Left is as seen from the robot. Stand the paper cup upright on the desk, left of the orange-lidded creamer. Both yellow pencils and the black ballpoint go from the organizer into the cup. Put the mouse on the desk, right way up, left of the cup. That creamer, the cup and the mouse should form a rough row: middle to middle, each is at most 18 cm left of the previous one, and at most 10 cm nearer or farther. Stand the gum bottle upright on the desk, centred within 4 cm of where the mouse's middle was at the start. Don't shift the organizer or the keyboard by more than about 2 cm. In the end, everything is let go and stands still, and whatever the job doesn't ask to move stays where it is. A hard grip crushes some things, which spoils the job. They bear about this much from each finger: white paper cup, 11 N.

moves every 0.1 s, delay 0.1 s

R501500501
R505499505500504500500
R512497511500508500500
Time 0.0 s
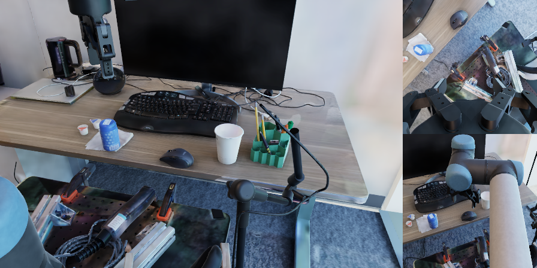C532 R448551396498600501554502416085

R520496518500513500500
R529495526499519500500
R538494534499524500500
R547495542499529500500
R556497549499534500500
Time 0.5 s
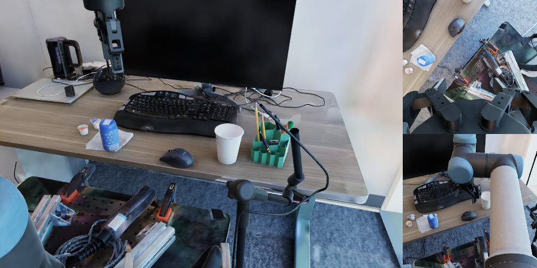C532 R456550405499600501536501407085

R564501554499538500500
R571505559499542500500
R577510562499544500500
R583516565499547500500
R588523566499549500500
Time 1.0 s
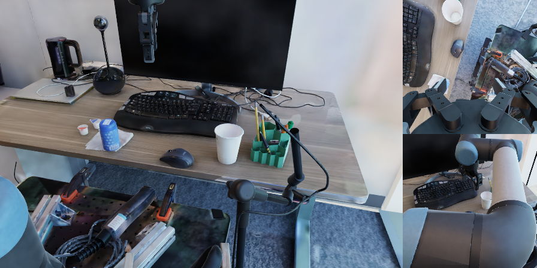C532 R475551421499600501499501400085

R591531566499550500500
R593538565499551500500
R594545563499551500500
R593552560500551500500
R591557556500550500500
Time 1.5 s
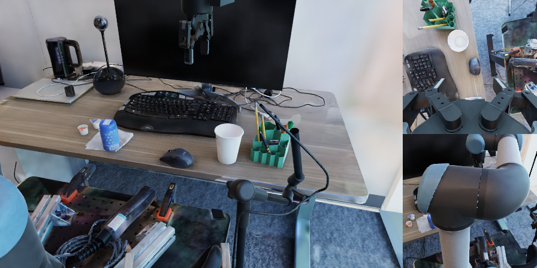C532 R502560441499600500449500414085

R588561551500548500500
R583564546499546500500
R577565540499544500500
R571564535499540500500
R563561529499537500500
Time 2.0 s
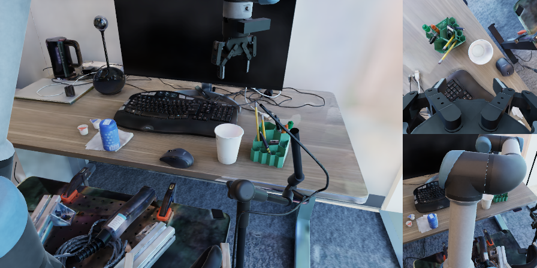C532 R526578456500600500415500448085

R555557524500532500500
R546550519500527500500
R536541514500522500500
R526531509500516500500
R517521505500510500500
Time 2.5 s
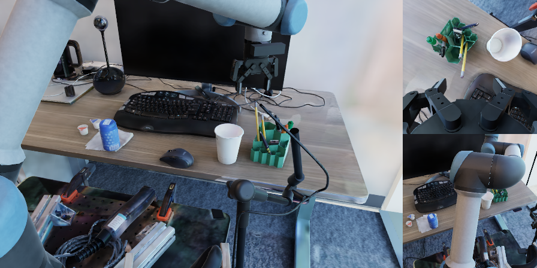C532 R541593463500600500403500476085

R510513502499506500500
R505508501499503500500
R503505500
R502503499
R501503499
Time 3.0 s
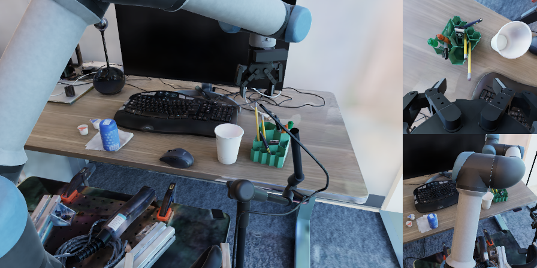C532 R543595464501600500402501480085

R500502499
R500502499
hold
hold
hold
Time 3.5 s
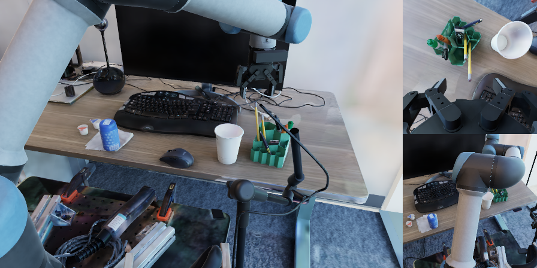C532 R543596464500600499402500480085

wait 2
R500505498501500500460
R501511497501500500460
R501517496501501500460
R501520495
R501523495500501500460
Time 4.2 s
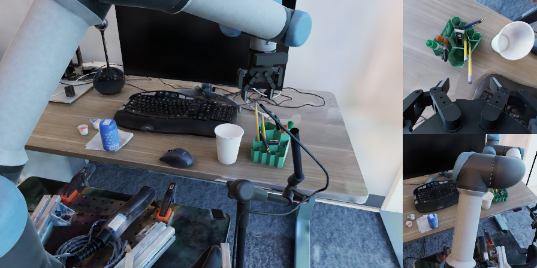C532 R543599463500600500402500481061

R501520495500501500464
R500521497500500500479
R500522498500500500481
R500518499500500500487
R500513499
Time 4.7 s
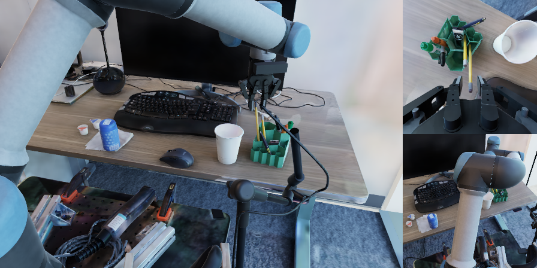C532 R544605462500600500402500481025

R500508499
R499505499
R499503500
R499502500500500500474
R500501500500500500474
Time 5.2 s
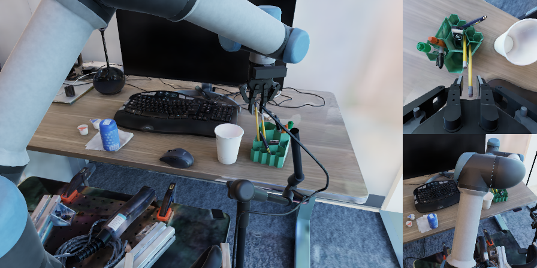C532 R544607462500600500402500481026

R500500500500500500474
hold
R500499500500500500484
R500499500500500500494
R500499500500500500494
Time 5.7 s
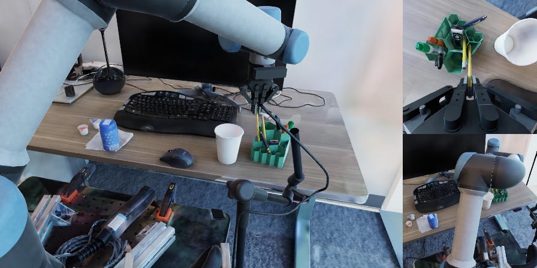C532 R544607462500600500402500481007

R500499500500500500494
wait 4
R499488503
R499477506
R498456512
R496439516
R487428511504500501494
R477423504508500501494
R464426491513500502494
